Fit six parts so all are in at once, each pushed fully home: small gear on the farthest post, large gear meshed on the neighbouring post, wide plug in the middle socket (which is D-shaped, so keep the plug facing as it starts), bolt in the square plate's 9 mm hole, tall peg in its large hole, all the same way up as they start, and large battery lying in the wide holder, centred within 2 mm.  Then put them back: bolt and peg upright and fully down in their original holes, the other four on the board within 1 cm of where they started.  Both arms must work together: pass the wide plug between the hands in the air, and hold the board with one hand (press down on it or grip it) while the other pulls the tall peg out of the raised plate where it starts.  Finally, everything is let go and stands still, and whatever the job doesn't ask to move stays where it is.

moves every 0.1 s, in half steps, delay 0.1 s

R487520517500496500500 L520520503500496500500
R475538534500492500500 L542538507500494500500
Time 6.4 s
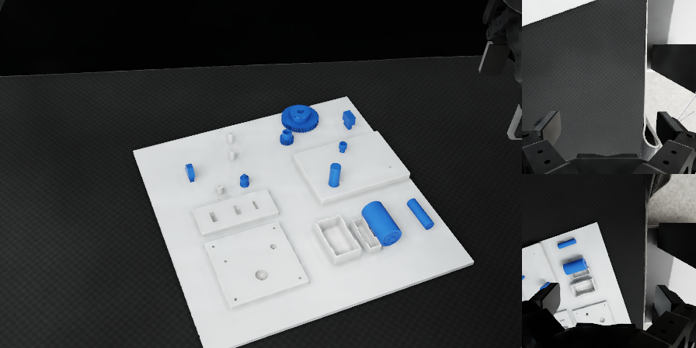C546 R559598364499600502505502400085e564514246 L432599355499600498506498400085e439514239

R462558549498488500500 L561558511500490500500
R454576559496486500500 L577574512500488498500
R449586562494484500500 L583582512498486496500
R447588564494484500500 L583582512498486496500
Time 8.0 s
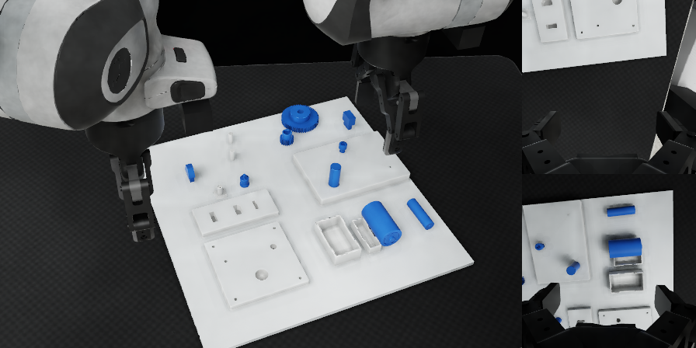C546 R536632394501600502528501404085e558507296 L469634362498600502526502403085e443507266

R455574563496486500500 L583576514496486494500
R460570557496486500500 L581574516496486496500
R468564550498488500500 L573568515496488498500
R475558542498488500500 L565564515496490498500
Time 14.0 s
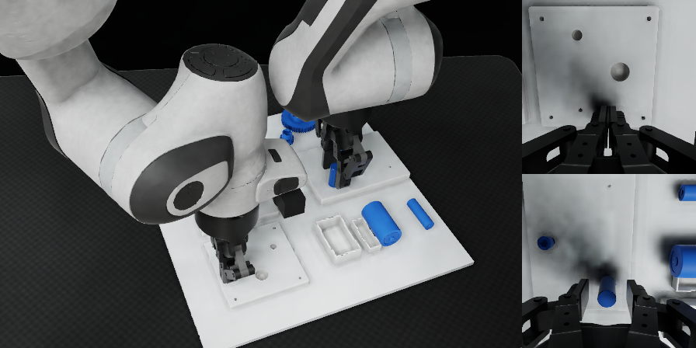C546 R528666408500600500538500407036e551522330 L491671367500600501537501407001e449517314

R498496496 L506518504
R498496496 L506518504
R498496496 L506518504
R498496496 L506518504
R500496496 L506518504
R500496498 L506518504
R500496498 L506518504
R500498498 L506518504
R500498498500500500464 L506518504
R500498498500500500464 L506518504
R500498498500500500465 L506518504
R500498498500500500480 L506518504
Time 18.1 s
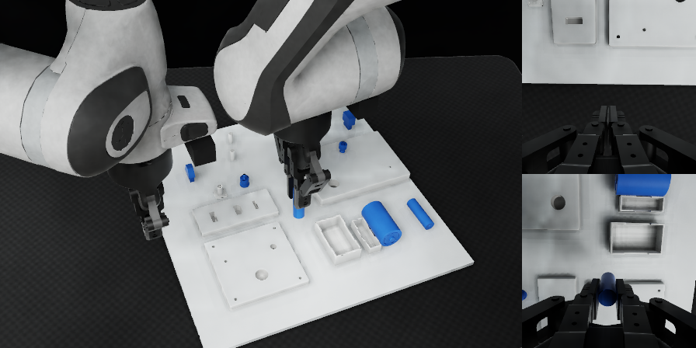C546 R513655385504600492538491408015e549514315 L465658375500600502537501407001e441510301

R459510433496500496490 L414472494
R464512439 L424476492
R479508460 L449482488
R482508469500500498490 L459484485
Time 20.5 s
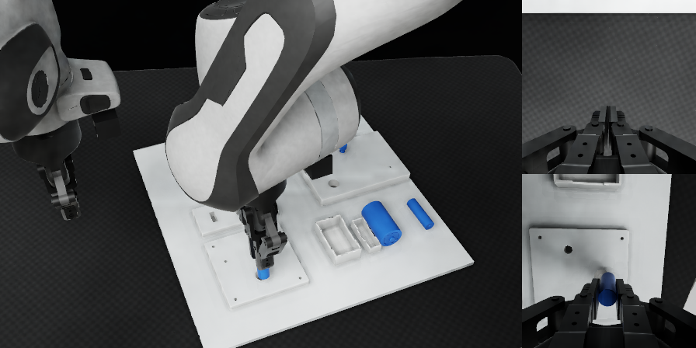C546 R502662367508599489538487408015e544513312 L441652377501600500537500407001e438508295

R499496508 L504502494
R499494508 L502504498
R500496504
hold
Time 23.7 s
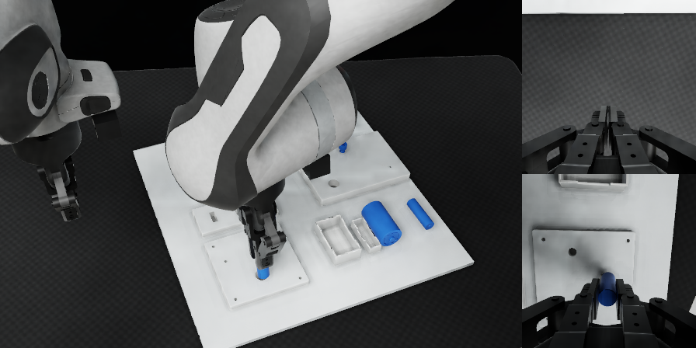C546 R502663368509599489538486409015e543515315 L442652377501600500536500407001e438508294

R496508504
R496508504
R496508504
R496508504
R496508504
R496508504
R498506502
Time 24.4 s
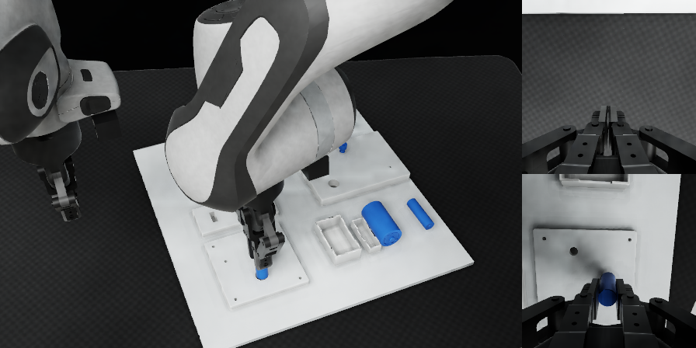C546 R501664368509599489538486408015e543515315 L442652377501600500536500407001e438508294

hold
R498498504
R498498504
R498496504
R498496504
R498496504
R498496504
R498496504
R498496504
R498496504
R500498500504500504490
R502498498510500507490
R502498496515500511490
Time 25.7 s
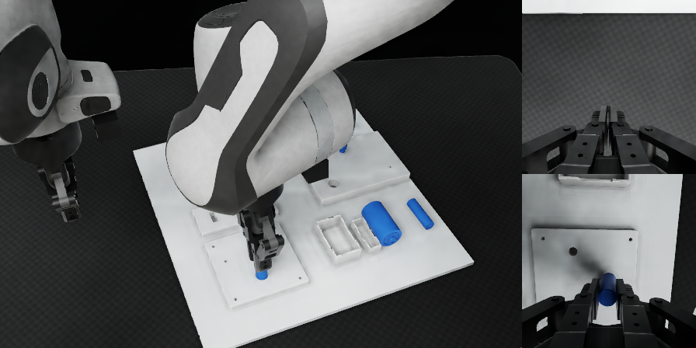C546 R501665368508599489537486408015e543515316 L442652377501600500536500407001e438508294

R504500494519500513490
R504502494519500513490
R504504494519500513490
R504504496513500509490
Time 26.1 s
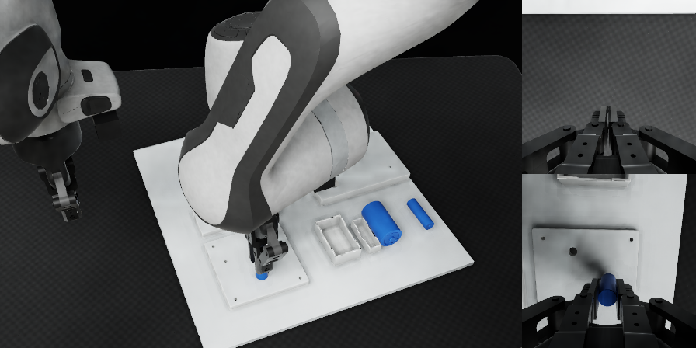C546 R502666368504600495538494408015e544514314 L442652377501600500536500407001e438508295

R502502496510500507490
R502502498506500504490
hold
hold
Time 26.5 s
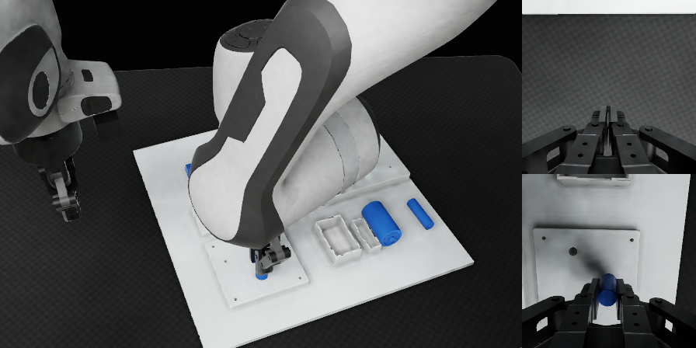C546 R502666368502600498538497408015e544514313 L442652377501600500536500407001e438508295

hold
R502502498504500504514
R502502498504500504514
R502502498504500504514
R504502494502500502508
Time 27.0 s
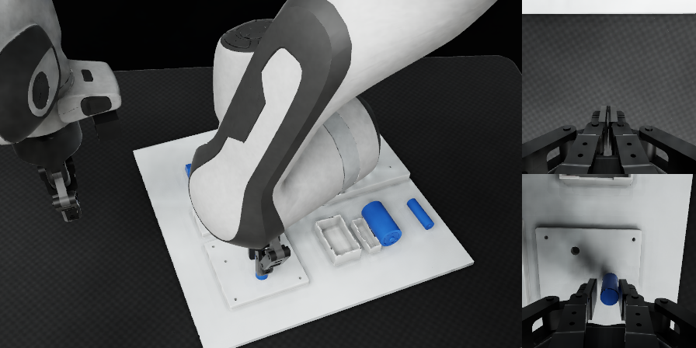C546 R501666369501600499538499408025e544514313 L442652377501600500536500407001e438508295

R511506487
R511506487
R509504489
R507502490
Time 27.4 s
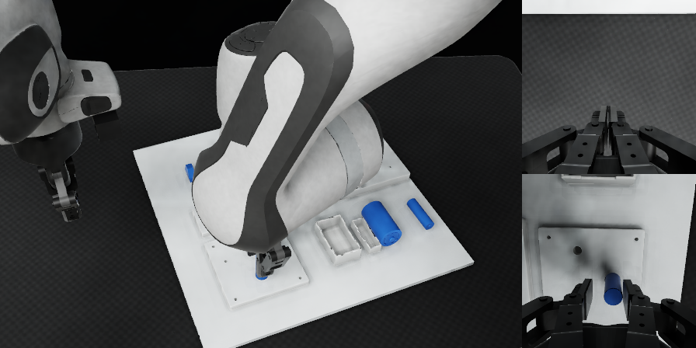C546 R501666368500600500538500407029e544514314 L442652377501600500536500407001e438508295

R504500494
R502498498
hold
R500478500
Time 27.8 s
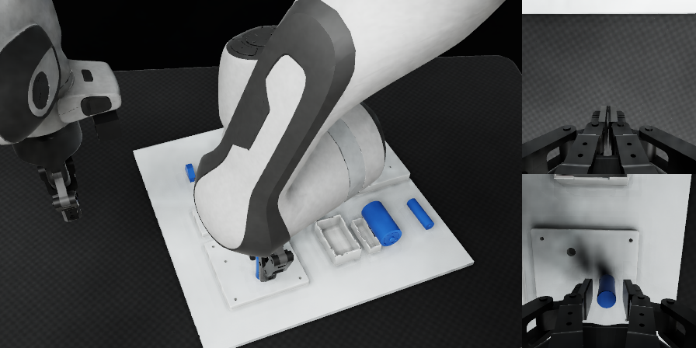C546 R502667367501600500538499407029e544514313 L442652377501600500536500407001e438508295

R500460500
R500442500
R500426500
R500416496
R500412494
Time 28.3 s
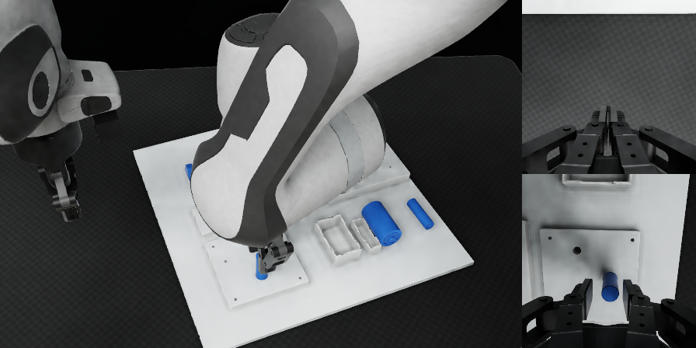C546 R502662368501600500538500408029e545512310 L442652377501600500536500407001e438508295

R515436517
R529460540
R542484561
R549500576
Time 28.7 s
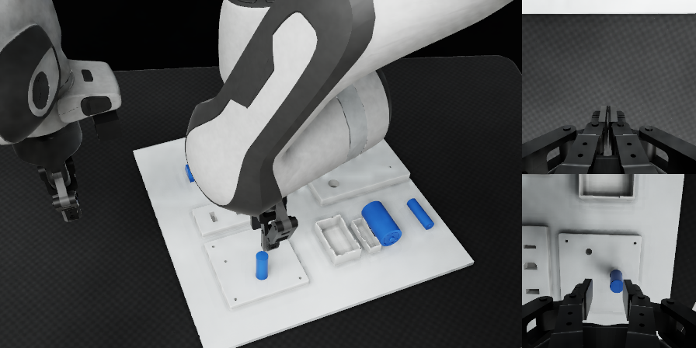C546 R504654371501600502539501408029e549510304 L442652377501600500536500407001e438508295

R546508584
R540516587
R536522587494500500500
R534524589494500500500
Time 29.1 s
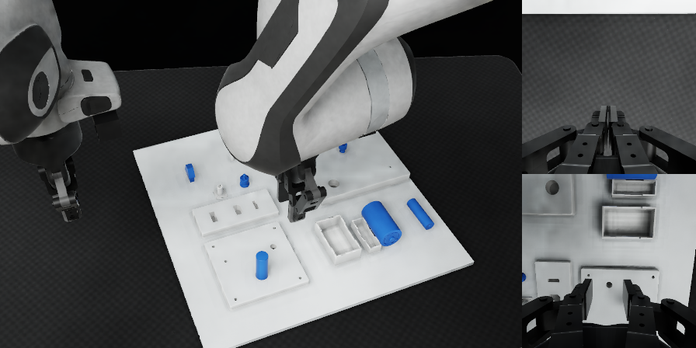C546 R512654383500600502538502407029e550511309 L442652377501600500536500407001e438508295

R536524589494500500500
R535522591494498500500
R537520591494498500500
R537520593
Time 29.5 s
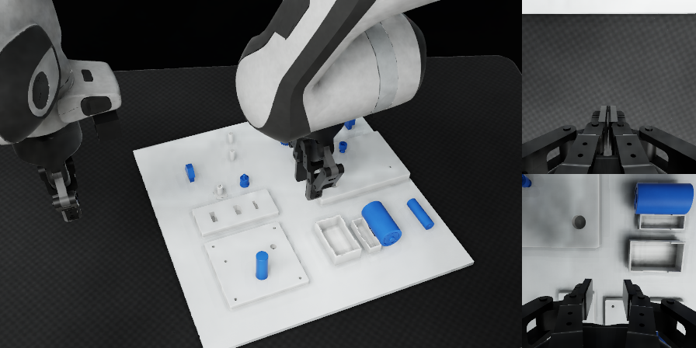C546 R518657395500600502537502407029e550514317 L442652377501600500536500407001e438508295

R537520593
R537520593
R535520591
R534518589
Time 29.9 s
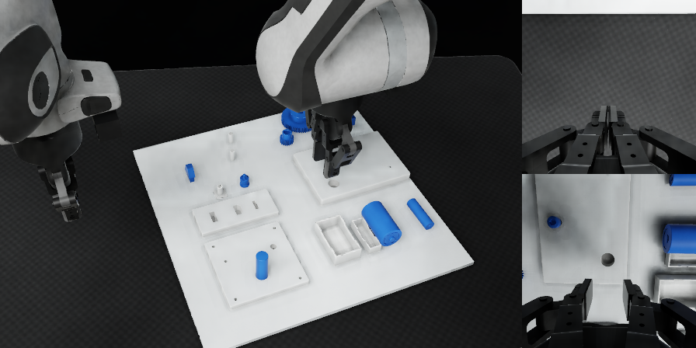C546 R525659407500600502537502407029e551519325 L442652377501600500536500407001e438508295

R530516580
R525514574
R514510553
R511508545
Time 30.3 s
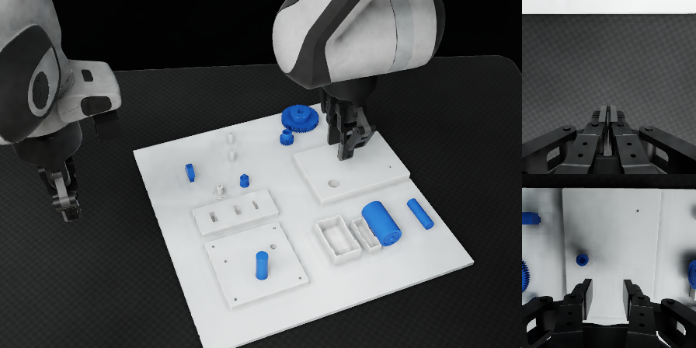C546 R531661418501600502537501407029e552523331 L442652377501600500536500407001e438508295

R507508541
R506504533
R504510528
R504514524
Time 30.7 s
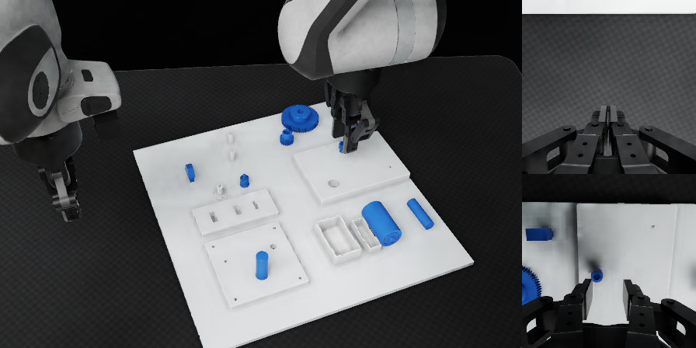C546 R532662422501600502537501407029e552525335 L442652377501600500536500407001e438508295

R501514518
R499516516
R497518512
R497514512
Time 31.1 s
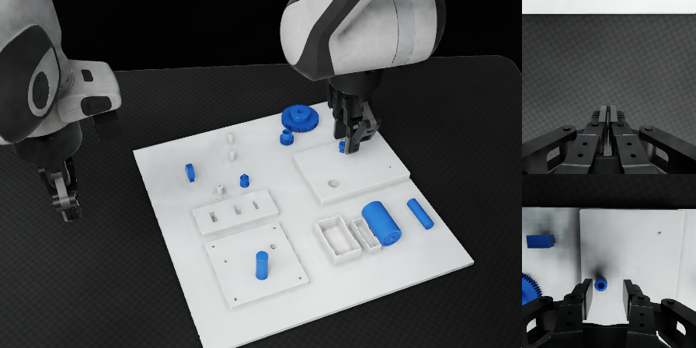C546 R533665424501600501537501407029e552527337 L442652377501600500536500407001e438508295

R497514512
R497516512
R495510514
R495506514
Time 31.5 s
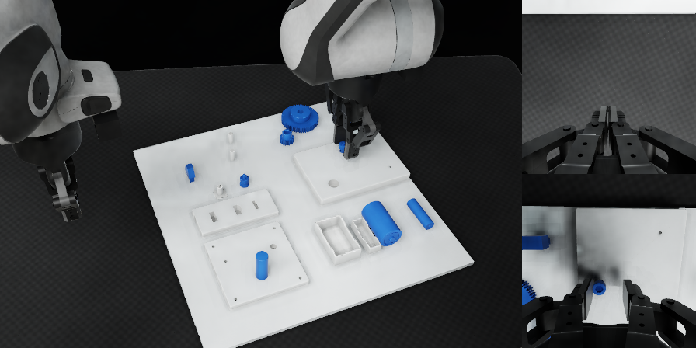C546 R534667423501600500537499407029e552528338 L442652377501600500536500407001e438508295

R495502516
R495500516
R495500516
R495500514
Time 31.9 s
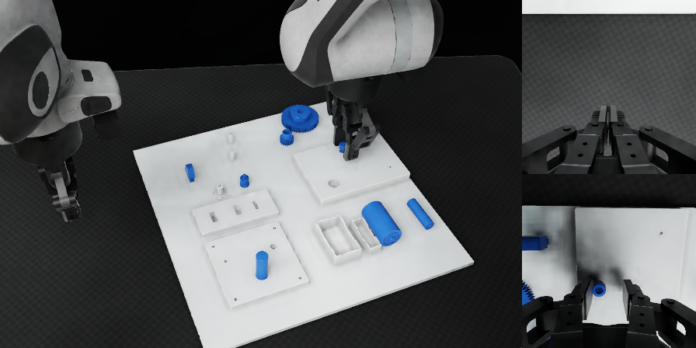C546 R534667424501600499537499407029e552529339 L442652377501600500536500407001e438508295

R495500512
R497502508
R498502504
hold
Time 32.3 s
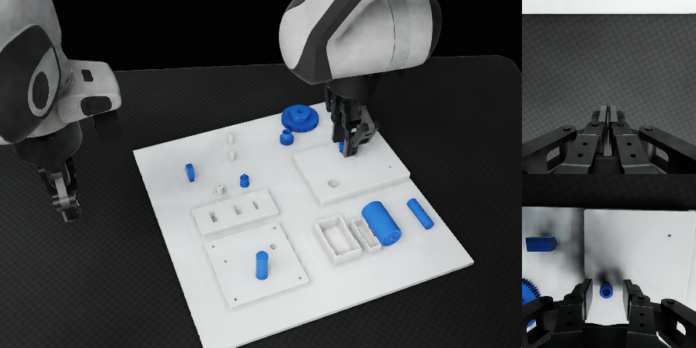C546 R533668426501600500538500408029e552530339 L442652377501600500536500407001e438508295

R498500496
R498498496
R496496496
R496496496
R496496496
R498496496
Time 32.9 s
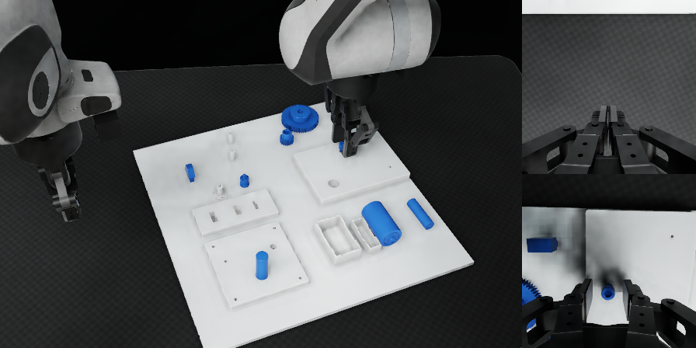C546 R533668426501600500538500408029e552530340 L442652377501600500536500407001e438508295

R500496496
R500496498
R500496498
R500496498
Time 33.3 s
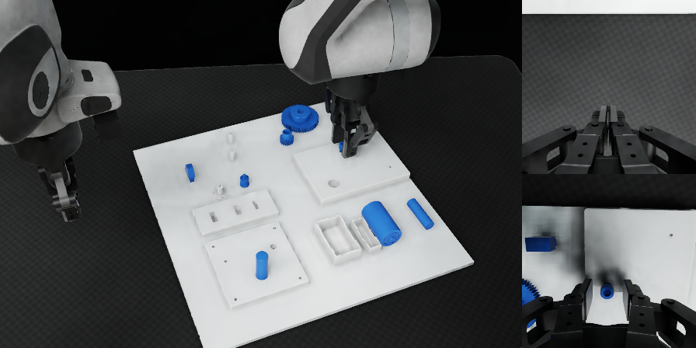C546 R533668426500600500538499408029e552530340 L442652377501600500536500407001e438508295

R500496498
R500496498500500500471
R500496498500500500471
R500496498500500500471
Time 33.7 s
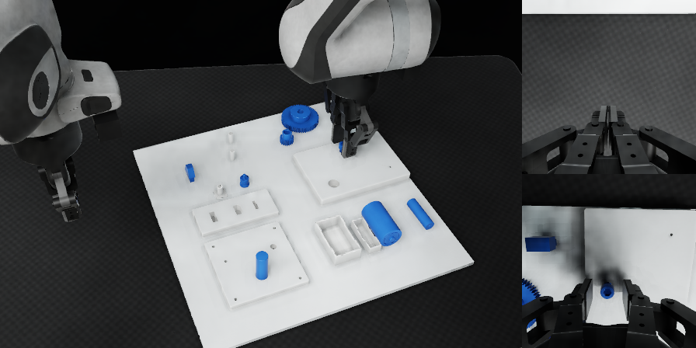C546 R533668426500600499538499407021e552530340 L442652377501600500536500407001e438508295

R500496498500500500486
R500498498500500500488
R500498498500500500488
R500498498500500500488
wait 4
R500490498
R500480498
R500470498
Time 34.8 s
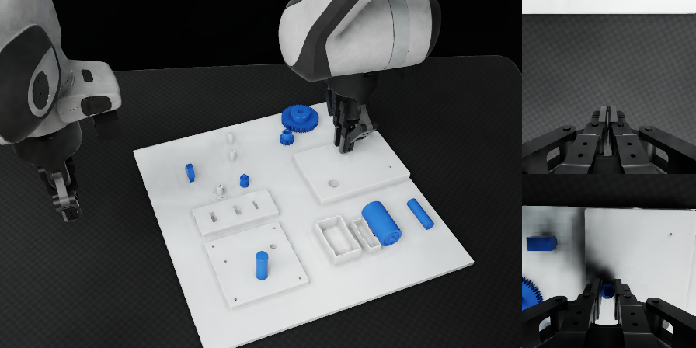C546 R533667426500600499538499407012e552530339 L442652377501600500536500407001e438508295

R500464498
R500462498
R500462496
R486476471498500498490
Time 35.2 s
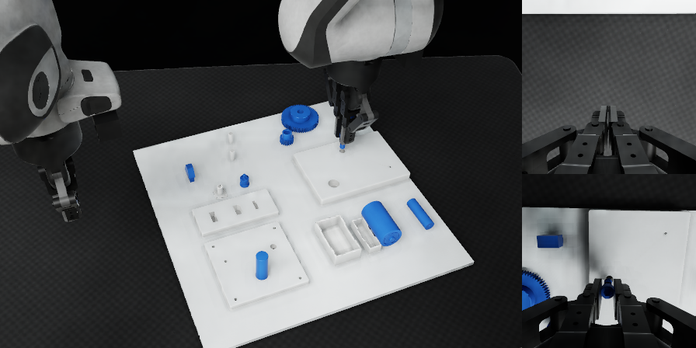C546 R533662426500600499538499407012e553527337 L442652377501600500536500407001e438508295

R474490446496500496490
R462500423494500496490
R452506410492502493490
R451504408492504493490
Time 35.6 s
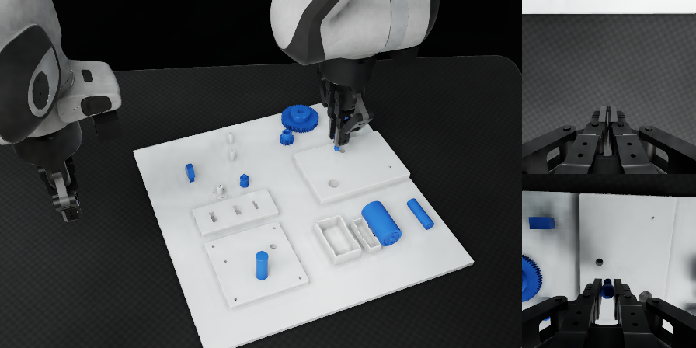C546 R529660420500600497539497408012e552525334 L442652377501600500536500407001e438508295

R452502410495504492490
R456500413495504492490
R460498413495504492490
R460498415495504492490
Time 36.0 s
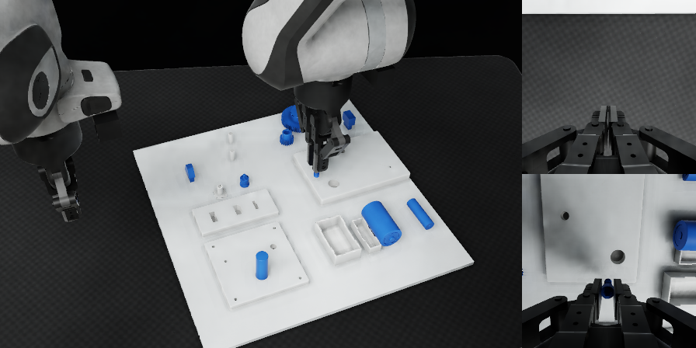C546 R521661407502600492539492408012e549522329 L442652377501600500536500407001e438508295

R462498415497504490490
R462500417497502490490
R462500419497502490490
R467500427497502492490
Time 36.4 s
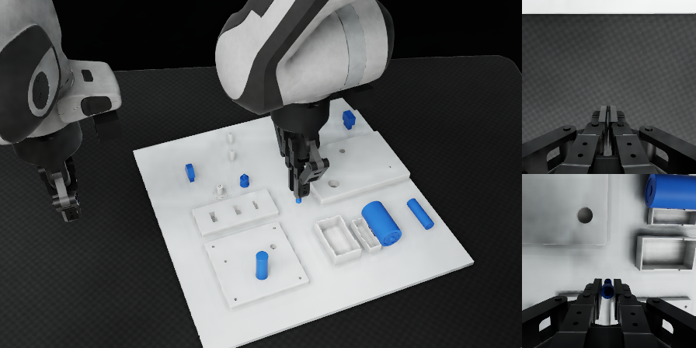C546 R514661395504599488539487409012e547519325 L442652377501600500536500407001e438508295

R472498438499502492490
R485498461500504494490
R488498467500504494490
R490498469500504494490
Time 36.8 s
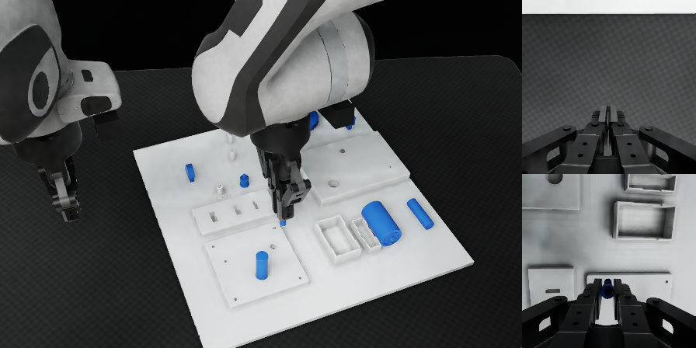C546 R509661386506599485539484409012e545518322 L442652377501600500536500407001e438508295

R492498475500504494490
R490500475500504494490
R490500477502504494490
R491500479502504494490
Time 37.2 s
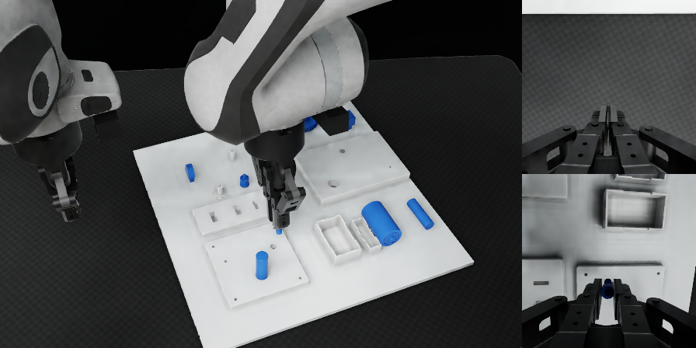C546 R507661382507598484539483409012e545517321 L442652377501600500536500407001e438508295

R493504483502504496490
R495508488
R499508492
R498512496
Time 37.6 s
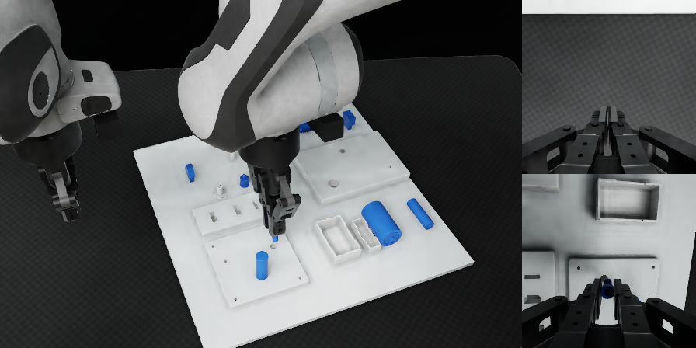C546 R506662380508598483539482410012e544517320 L442652377501600500536500407001e438508295

R498516500504504496490
R496516502504504496490
R496514504504502496490
R496514504504502496490
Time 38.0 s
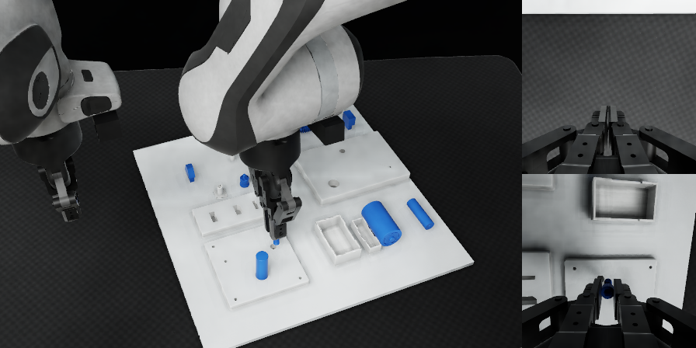C546 R506662379508598483538481410012e544517320 L442652377501600500536500407001e438508295

R496514506504502496490
R498514506504502496490
R498514506504502496490
R498514506
R499514508
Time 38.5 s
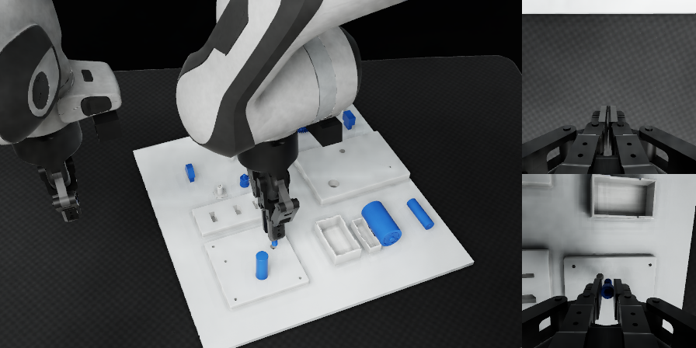C546 R506663378508598483537481409012e544517320 L442652377501600500536500407001e438508295

R501512508
R504508506
R504504506
R502498504
